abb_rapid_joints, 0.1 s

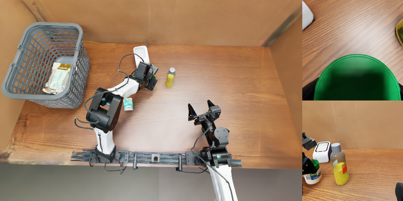R joints 8 1 1 -3 -8 6, 241 -196 198, 97 26 -4, 25 -96 -12, 98. L joints -23 112 69 -11 4 7, 438 48 69, 51 -29 -81, -52 -85 -2, 67. Camera -41 38 943, 37 0 -93, 2 -100 1
T_ROB_R: MoveAbsJ [7.6,1.3,0.6,-2.8,-7.6,6.0], vmax, fine, tool0;
T_ROB_R: g_MoveTo 98.2;
T_ROB_L: MoveAbsJ [-22.6,111.9,68.8,-11.1,3.6,6.7], vmax, fine, tool0;
T_ROB_L: g_MoveTo 67.2;

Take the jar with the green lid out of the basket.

T_ROB_L: MoveAbsJ [-22.7,112.2,69.5,-9.2,4.8,6.3], vmax, fine, tool0;
T_ROB_L: g_MoveTo 60.1;
